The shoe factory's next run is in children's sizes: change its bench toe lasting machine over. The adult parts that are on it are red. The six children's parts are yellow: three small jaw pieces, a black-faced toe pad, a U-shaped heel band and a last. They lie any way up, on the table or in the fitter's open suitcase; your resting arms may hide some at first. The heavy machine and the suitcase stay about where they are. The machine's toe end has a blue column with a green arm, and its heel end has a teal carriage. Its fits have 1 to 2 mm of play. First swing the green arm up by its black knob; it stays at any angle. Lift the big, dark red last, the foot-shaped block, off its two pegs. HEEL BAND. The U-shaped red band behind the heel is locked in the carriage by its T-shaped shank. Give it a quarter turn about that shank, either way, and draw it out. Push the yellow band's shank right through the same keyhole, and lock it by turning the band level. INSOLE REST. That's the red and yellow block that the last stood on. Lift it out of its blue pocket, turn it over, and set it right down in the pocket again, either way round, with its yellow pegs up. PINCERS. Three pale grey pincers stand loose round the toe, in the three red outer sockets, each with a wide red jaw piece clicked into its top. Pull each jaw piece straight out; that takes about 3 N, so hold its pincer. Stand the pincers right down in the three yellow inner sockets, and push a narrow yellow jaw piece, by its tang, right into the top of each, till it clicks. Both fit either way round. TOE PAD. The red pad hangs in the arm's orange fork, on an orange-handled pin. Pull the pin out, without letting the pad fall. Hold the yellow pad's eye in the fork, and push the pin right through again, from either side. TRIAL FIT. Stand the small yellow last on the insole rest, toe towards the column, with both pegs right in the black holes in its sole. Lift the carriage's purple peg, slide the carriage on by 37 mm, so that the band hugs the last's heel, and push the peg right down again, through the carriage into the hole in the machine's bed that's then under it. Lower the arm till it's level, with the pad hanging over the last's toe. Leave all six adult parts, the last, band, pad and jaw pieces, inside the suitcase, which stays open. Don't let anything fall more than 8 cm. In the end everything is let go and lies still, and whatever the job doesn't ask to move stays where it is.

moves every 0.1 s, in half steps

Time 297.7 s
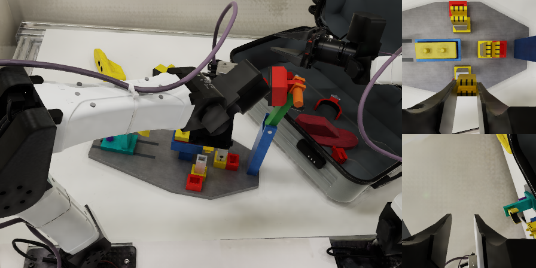C549 R560622432414518548499593463028 L524642369513575565599494487022

R500504502 L481518490495498511490
R500504502 L481518490495498511490
R500504502 L483518490495498511490
R500504502 L483516492497498510490
L485512492497500508490
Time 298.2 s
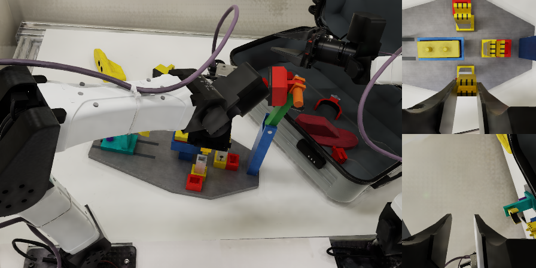C549 R560622432414518548499593463028 L523644369510575565599497487022

L489506493499500506490
L495502495
hold
hold
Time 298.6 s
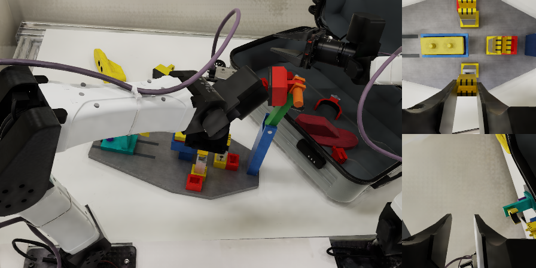C549 R560623432414518548499593462028 L522645368508576564599500487022

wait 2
L502502502500504500490
L502508502502508502490
L504508503502504500490
L508502503501500496490
